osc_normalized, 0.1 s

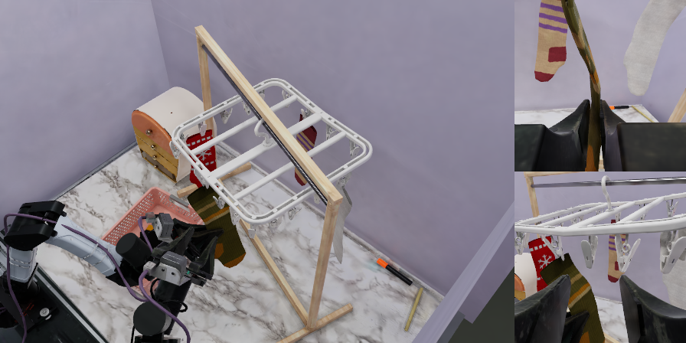R 277 -157 468, 86 29 42, 32 -95 0, 50. L 383 -83 308, 88 -26 39, -37 -90 23, 11. Camera -86 -638 1371, 48 43 -76, 67 -74 0

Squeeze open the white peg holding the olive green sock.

[0.000, 0.000, 0.000, 0.000, 0.000, 0.000, -0.13, 0.001, -0.017, -0.008, -0.007, 0.005, -0.011, 1.00]
